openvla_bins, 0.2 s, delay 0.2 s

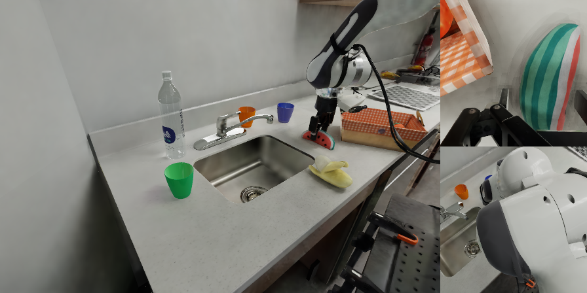R 395 -41 869, 1 87 50, -77 33 -55, 75. Camera 427, -1 -86 -51

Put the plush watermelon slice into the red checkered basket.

128 128 128 128 128 128 60
